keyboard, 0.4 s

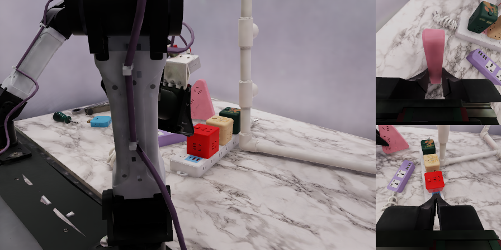R 4 258 685, 61 39 69, 76 -4 -65, 0. L -2 310 1073, 82 50 -28, -27 -11 -96, 30. Camera 369, 0 34 94, 100 0 0

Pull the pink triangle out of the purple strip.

R> f22 i1 e1 l1 L> x30
